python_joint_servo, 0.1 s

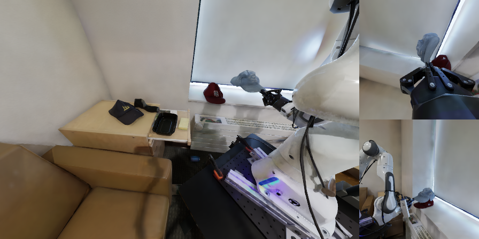R joints -54 36 -28 -143 119 69 92, 302 -436 229, 96 -22 16, 12 -18 -98, 3. Camera 72 400 480, 63 -45 -63, -54 -84 5
arm.servo_j([-0.945, 0.625, -0.496, -2.490, 2.073, 1.199, 1.603])
arm.gripper.move(0.003)

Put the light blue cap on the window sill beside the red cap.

arm.servo_j([-0.970, 0.717, -0.450, -2.369, 2.168, 1.218, 1.651])
arm.gripper.move(0.000)
